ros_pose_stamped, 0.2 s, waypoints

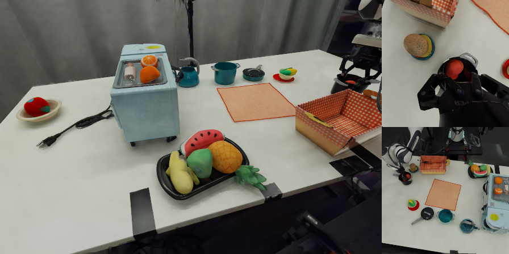R 533 -501 71, -2 20 -98, 95 32 4, 61. Camera 139 386 437, 72 -30 -63, -40 -91 -3
pose: {position: {x: 0.5329, y: -0.5013, z: 0.0710}, orientation: {x: -0.580, y: -0.808, z: -0.075, w: 0.069}}
gripper: {position: 0.0605}

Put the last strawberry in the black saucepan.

pose: {position: {x: 0.5335, y: -0.5024, z: 0.0829}, orientation: {x: -0.582, y: -0.807, z: -0.076, w: 0.064}}
gripper: {position: 0.0601}
